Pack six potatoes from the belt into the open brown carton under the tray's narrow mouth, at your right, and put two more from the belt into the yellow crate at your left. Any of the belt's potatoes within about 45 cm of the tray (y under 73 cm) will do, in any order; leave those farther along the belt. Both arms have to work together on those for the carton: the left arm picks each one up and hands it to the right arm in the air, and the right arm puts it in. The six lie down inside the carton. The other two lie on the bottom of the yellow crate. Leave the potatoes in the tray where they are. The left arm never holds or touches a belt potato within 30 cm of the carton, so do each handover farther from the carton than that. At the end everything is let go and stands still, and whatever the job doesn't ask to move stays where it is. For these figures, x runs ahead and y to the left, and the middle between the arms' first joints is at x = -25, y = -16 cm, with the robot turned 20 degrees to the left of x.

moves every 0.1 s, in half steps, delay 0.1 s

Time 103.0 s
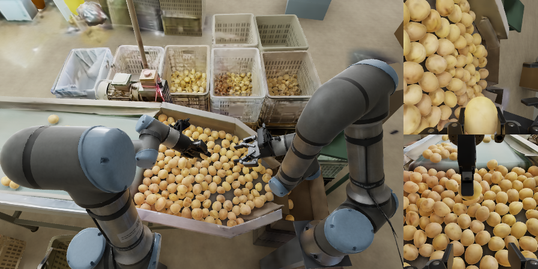C556 R524718370413549510512501599064 L501722370574567492567426494036

R447486494503500513500 L541502503501504494490
R473492496501500507500 L521500502
R487496498 L510498503
R494498499 L505498503
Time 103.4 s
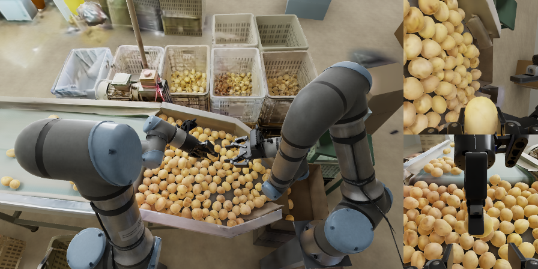C556 R516716369410543511512500599064 L507722370576565490564424492036

L503498504
L501498503
hold
hold
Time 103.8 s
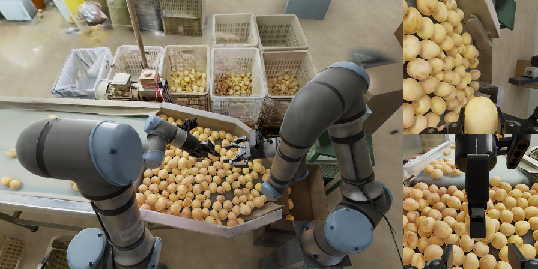C556 R515716369410542511512500599064 L507722371576565490564424492036

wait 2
R486506502
R469510504
R436522506
R411530509
R411530509
R418528508
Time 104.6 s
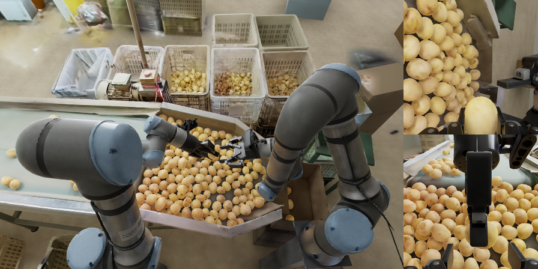C556 R509718370410542511512500599064 L507722371576565490564424492036

R442518504500500500460
R464512504500500500460
R481506502500500500460
R491502500
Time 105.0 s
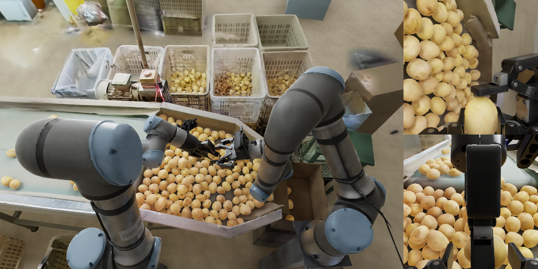C556 R501720371410542511513500599057 L507722371576565490564424492036

R495500497500498500460 L502498501500500500520
R496500496500498500460 L502496501501500498520
R513502493499498497460 L496490503501500498520
R528504489498498495460 L489484504501500498520
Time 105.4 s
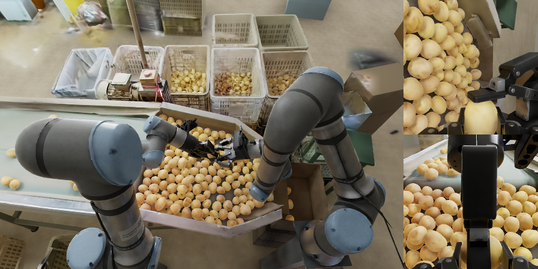C556 R501721371410542512513500599046 L507722370575565490564424492036

R573514483496498487490 L470468507501500498519
R614520481494498481490 L450456506
R661528473491498473490 L419440504500498504500
R695532468489496468490 L394428503501498507500
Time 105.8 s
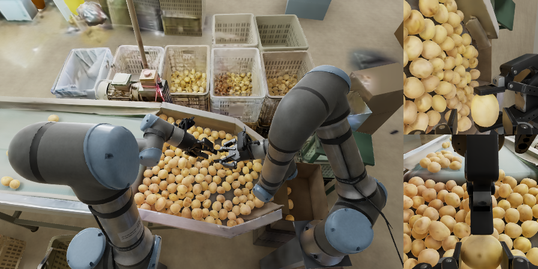C556 R508722370412547510512501599046 L504719371576564490564424492056

R717536463487496462490 L367434489500494518500
R731538459487496460490 L349444476500492527500
R738540458487496460490 L336460461499490538500
R742540455487496460490 L328472450498488544500
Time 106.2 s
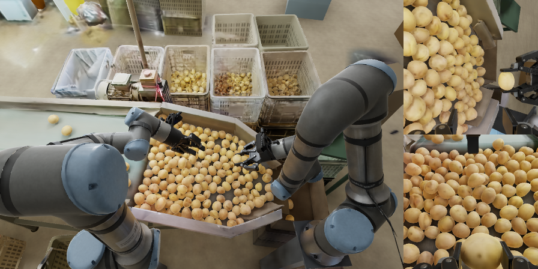C556 R533727367420560507511503599046 L489711371572569492569428493056

R742540454487496460490 L325480444498486548500
R742540451487494460490 L322486440498486553500
R742540451485494459490 L320488439498484553500
R742540451485494459490 L320488439499484555500
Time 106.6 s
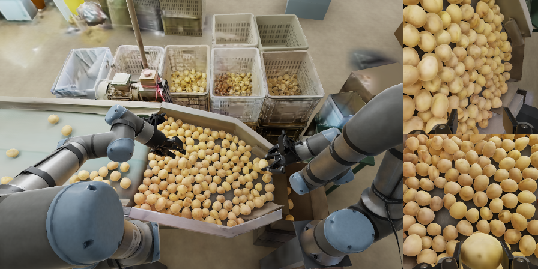C556 R562732362432573502510507599046 L468708365557582495582442498056

R742542451485494459490 L320488439499484555500
R741544453485494459490 L320488439499484555500
R738558454485494459490 L320488439499484555500
R733570454486496457490 L320488439499484555500
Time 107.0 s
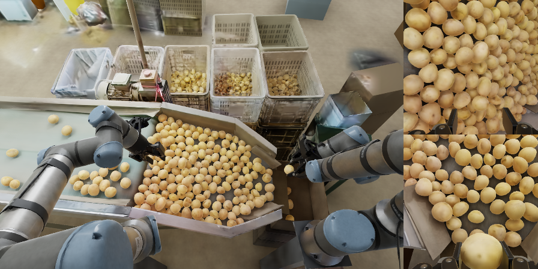C556 R591737357446584496510511599046 L447707358537593499593463504056

R720598458486496457490 L324490441498486553500
R708620461486496457490 L328492441499486551500
R681654465486494457490 L349508449498488544500
R658678470486494457490 L369524454499490538500
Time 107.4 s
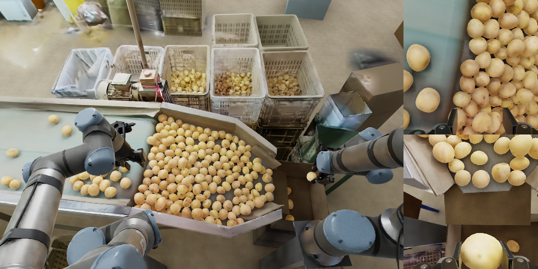C556 R617748353462592490511515598046 L425706351516599500598484510056

R623702477487494460490 L401548466499492529500
R597718481487496462490 L426566474500494522500
R564718488489496468490 L453566483500496513500
R541712489492498471490 L471560490500498509500
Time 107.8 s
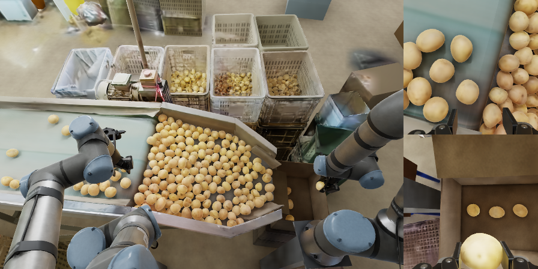C556 R634771350478596484511519598046 L412710346503600500599497513056

R521674493494498477490 L485544495
R512638495496498482490 L493528496
R504590496496500489490 L496516498
R502554496498500495490 L498508499
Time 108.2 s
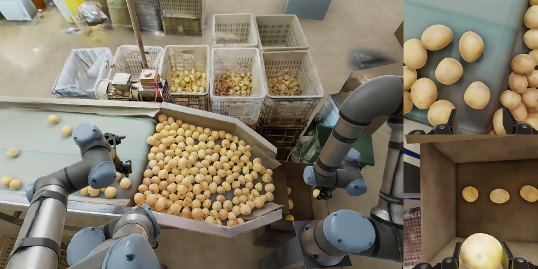C556 R637793349489597481512521597046 L410716345500600500599500514056

R501528498 L500504500
R501514498
R500506500
hold
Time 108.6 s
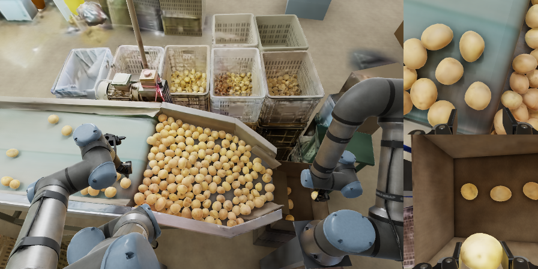C556 R638798349490598480512521597046 L409717345500600500599500514056

hold
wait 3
R503512495499500497490 L500512500
R503526490497500496490 L500526500
R506562474493498492490 L500558500
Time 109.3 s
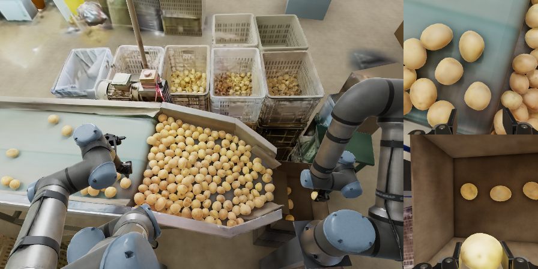C556 R638799349490598480513521597046 L410717345500600500599500514056

R511596461490498488490 L498584499
R515638443486498484490 L498594499
R518668428483498480490 L499596497
R520690420481498479490 L501580498
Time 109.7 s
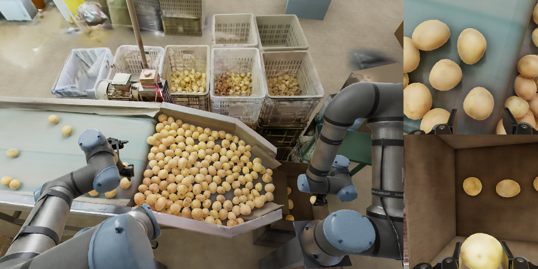C556 R639809345495597477513524596046 L409725345500600500599500514056

R521704419481496479490 L501566498
R520702429484498483490 L501544498
R518696442487498487490 L500528500
R515670461491498491490 L500514500500500500460
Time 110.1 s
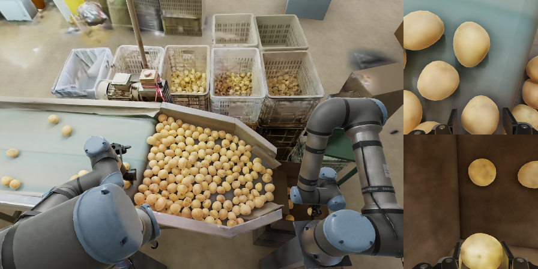C556 R641832336503595469514530594046 L410734345500600500599500514056

R511644474494498495490 L500506500500500500460
R507610486 L500502500500500500460
R504584491 L498500499
R503554495498500499516 L498490499500500500460
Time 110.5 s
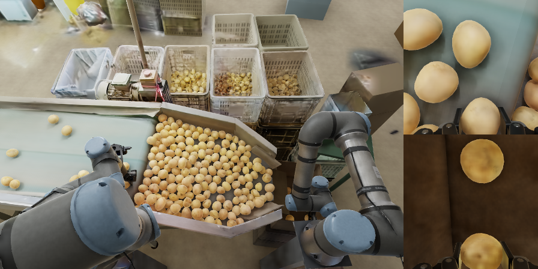C556 R643850332506594467515532594046 L410735345500600500599500514045

R502532496500500500516 L498482499500500500460
R501500498500500500516 L500456500500500500460
R499476497500500500516 L499432502
R496424503502500501514 L507404504501500498490
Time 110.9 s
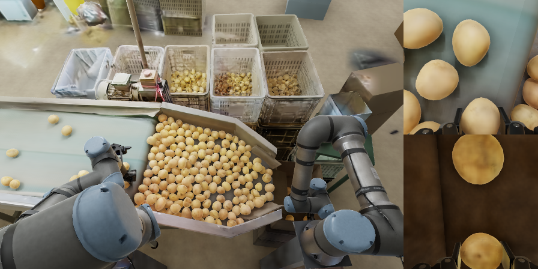C556 R643855332506594466515533593055 L410733345500600500599500514044

R493380505 L515380505500500496490
R488334523506502505500 L538378510500502491490
R482302540510502512500 L555382514500504487490
R478284558516502517500 L585404522502506479490
